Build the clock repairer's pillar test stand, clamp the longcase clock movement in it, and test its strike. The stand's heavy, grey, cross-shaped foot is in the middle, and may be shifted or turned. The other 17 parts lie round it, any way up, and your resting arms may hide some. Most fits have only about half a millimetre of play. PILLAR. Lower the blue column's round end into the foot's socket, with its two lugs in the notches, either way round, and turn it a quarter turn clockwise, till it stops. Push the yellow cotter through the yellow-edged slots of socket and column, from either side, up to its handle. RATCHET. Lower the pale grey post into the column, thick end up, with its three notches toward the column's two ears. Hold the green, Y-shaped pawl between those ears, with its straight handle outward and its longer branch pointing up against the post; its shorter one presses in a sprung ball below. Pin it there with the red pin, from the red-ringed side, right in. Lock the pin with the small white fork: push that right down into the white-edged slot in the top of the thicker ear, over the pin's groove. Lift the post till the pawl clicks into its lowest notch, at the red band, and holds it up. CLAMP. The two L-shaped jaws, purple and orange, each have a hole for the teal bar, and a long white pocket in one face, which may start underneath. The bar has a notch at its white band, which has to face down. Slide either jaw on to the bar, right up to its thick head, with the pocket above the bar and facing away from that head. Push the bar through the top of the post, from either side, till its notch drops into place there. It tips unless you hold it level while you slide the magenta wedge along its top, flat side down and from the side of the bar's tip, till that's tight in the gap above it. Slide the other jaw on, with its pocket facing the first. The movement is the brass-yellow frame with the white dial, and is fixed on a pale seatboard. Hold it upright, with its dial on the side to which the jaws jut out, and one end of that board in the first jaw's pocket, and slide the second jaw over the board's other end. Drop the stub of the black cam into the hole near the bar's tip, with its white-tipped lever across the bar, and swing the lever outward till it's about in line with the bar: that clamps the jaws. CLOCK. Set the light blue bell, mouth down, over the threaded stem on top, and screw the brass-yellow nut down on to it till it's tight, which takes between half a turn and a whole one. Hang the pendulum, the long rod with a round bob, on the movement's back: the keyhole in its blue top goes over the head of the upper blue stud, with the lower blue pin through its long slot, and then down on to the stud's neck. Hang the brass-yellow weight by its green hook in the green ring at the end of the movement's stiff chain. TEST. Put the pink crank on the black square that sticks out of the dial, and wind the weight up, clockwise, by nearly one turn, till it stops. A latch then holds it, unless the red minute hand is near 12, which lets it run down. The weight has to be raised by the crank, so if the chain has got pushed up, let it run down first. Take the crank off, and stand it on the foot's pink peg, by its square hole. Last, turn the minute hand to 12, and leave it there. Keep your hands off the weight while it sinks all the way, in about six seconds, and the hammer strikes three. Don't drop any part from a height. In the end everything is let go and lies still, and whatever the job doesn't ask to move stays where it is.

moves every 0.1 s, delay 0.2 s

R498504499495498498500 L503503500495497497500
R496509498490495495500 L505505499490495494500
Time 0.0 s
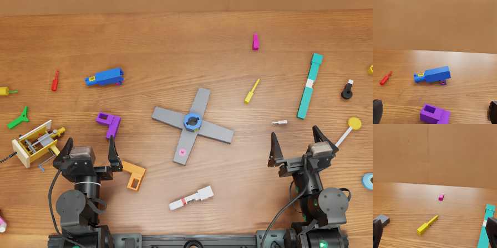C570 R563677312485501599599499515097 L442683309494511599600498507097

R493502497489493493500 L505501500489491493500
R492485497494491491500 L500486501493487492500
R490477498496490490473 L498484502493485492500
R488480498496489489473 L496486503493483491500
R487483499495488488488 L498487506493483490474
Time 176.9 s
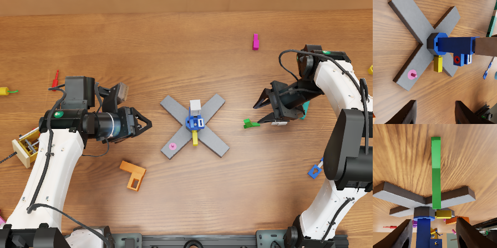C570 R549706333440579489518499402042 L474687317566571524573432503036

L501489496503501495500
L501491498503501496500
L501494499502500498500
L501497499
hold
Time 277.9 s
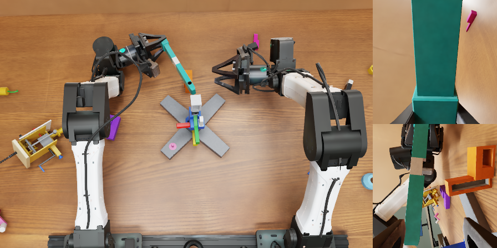C570 R519699361403522510521597491055 L482706393590497543514597478030

R502498508525491496500 L465475470503493501490
R501504507523491496500 L469476467503493501490
R500507506522491495500 L484479464503496501490
R499508507523490494500 L496482461503499501490
R500507508520492495500 L503485467503500501490
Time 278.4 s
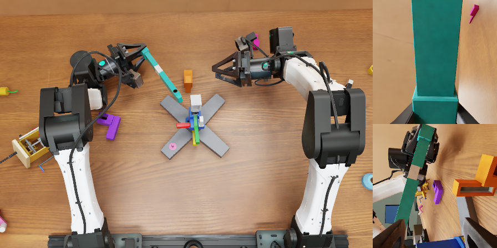C570 R519696361403525504526595516055 L470701382585498552515597480030

R499509508523491494500 L501487480503501501490
R497510505522489493500 L498487491503500501490
R495511504524488491500 L497487496503500501490
R494512505526487491500 L497487496503500501490
R495513504525487491500 L497486496503500501490
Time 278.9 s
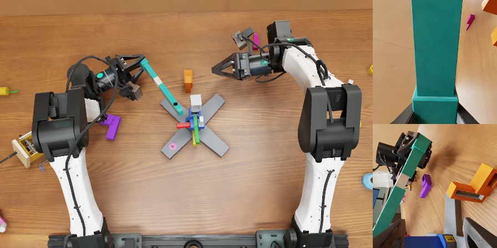C570 R519696361405532499529587540055 L470700373585498553515597480030

R496514505525487491500 L497487496
R496515504524487491500 L497489498
R495515504523487490500 L498495498
R495514503522487490500
R495515503522487490500
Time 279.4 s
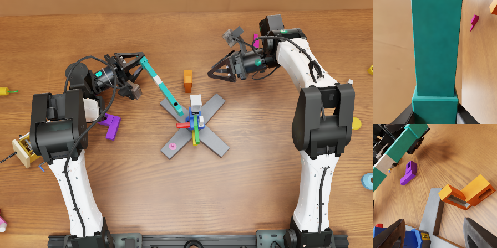C570 R516697361410543495528566569055 L470697373585497553514598483030

R495515504521487490500
R496514504521487490500
R496514504521487490500
R496515503520487490500
R496513503520488490500
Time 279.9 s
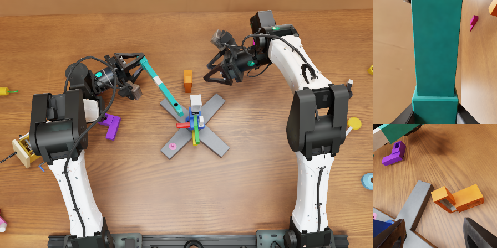C570 R514699361416555495520540589055 L470697372585497553514597482030

R496511503521488490500
R497509503522488490500
R498508501521488490500
R497505500516491492500
R497500500511494495500
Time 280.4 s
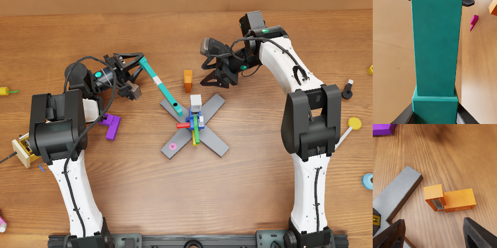C570 R511705362424565497508514599055 L470697372585497553514597483030

R496498500507497497500
R496499500505498498500
R496499500504499498500
R495499499504499498500
R497498499
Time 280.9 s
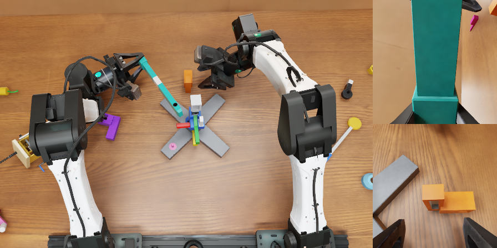C570 R509708362428569499500502600055 L470697372585497553514597483030

R500496499
R501494500
R501494500
R501493500
R501493500
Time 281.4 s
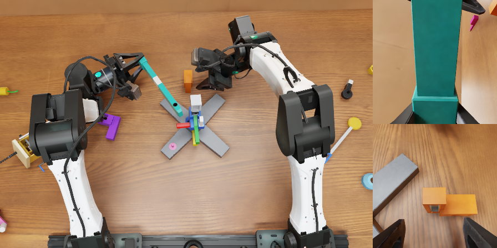C570 R508710362429570499499500600055 L470697372585497553514597483030

R501493500
R501495500
R500497500
hold
hold
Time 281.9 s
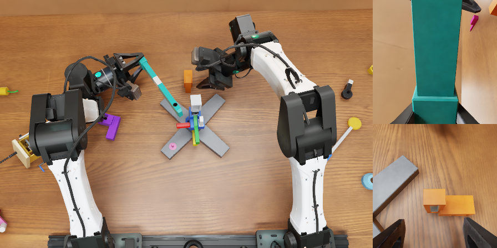C570 R508708362429570500499498600055 L470697372585497553514597483030

hold
R494507500
R488512500
R488513499
R488516497496499500500
R491519498496500500500
R492521499496500500500
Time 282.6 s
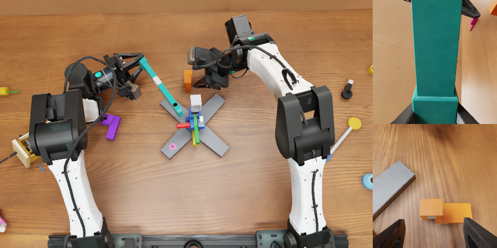C570 R505708362429570502499496600055 L470697372585497553514597483030

R491524498496500499500
R494525497495500499500
R494527497494500499500
R495530497494500498500
R494532497494500498500
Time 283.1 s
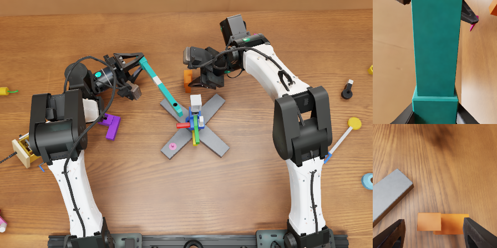C570 R502708363428569503499494600055 L470697372585497553514597483030

R494530497494500498500
R496527497495500498500
R499524498495500499500
R500523498495500499500
R500524497495500499500
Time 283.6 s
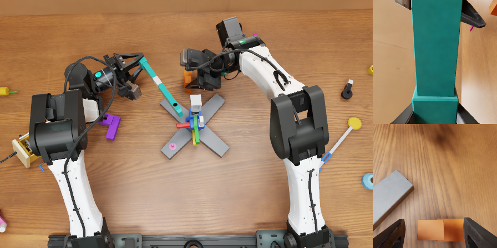C570 R500710362428569503499495600055 L470697372585497553514597483030

R500524497495500499500
R500520497496500499500
R500511498497500499500
R499504499
hold
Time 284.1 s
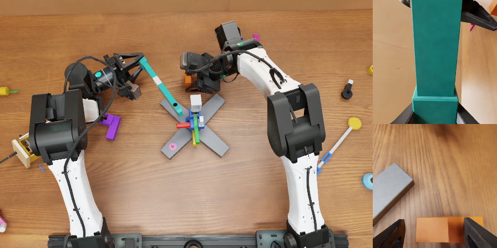C570 R500715362429570500499498600055 L470697372585497553514597483030

hold
hold
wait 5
R500498501500500500460
R500498501500500500460
R500498501500500500468
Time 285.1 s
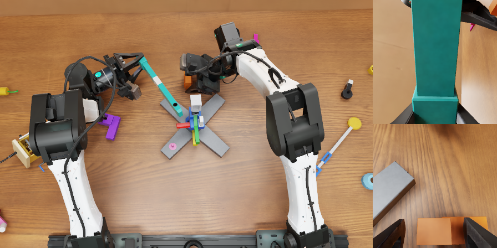C570 R500716362429570500499499600055 L470697372585497553514597483030

R500498502501500500478
R500498501501500500478
R500499501500500500478
R501493500
R502487500
R501481501
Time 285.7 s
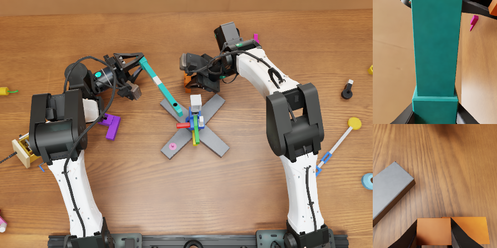C570 R500716362429570499499500600023 L470697372585497553514597483030

R501476503
R500478505503500501490
R500481505504500501490
R500485504504500501490
R501486503504500501490
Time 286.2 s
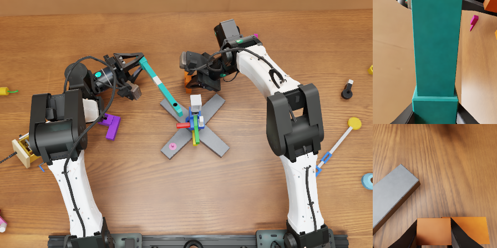C570 R500714361430571497499503600023 L470697372585497553514597483030

R500486503504500501490
R500486503503500501490
R500487502503500501490
R500487502503500502490
R500487502503500501490
R500489502503500501490
R500494501
hold
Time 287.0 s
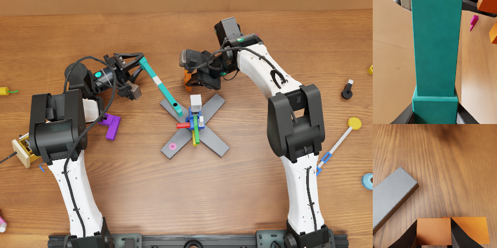C570 R500711361430571498499501600023 L470697372585497553514597482030

R501502500
R501503499
R500503499
R500503499
R501503498
R501503498
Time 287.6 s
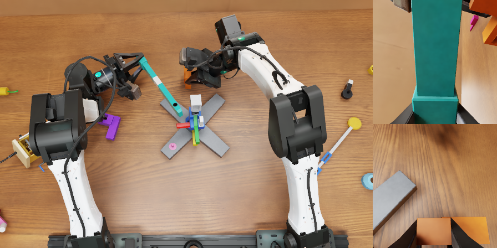C570 R500709362429571500499499600023 L470697372585497553514597482030

R501503498
R500502499
hold
hold
R505493500496506503490
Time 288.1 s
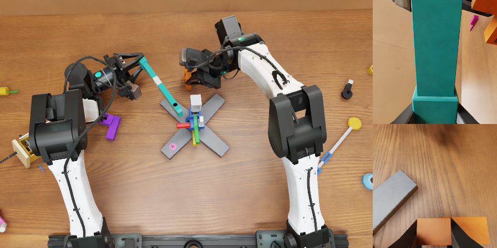C570 R500710362429571499499500600023 L470697372585497553514597482030

R509486499493512506490
R511478495488516509490
R514471494485520512490
R516469493483521513490
R517472490480521513490
R518474488479519514490
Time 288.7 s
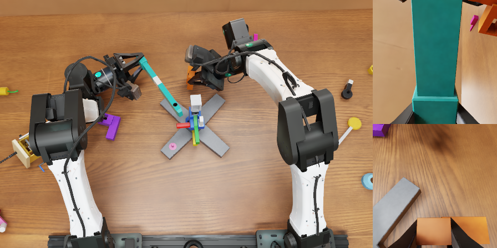C570 R503705360424565506512506599023 L470697372585497553514597482030

R519476487478519515490
R518478487480517514490 L502487494502500500490
R517480488481515513490 L504474487503500501490
R515482489482512512490 L505463483504500501490
R515483489483511511490 L509457488507499501490
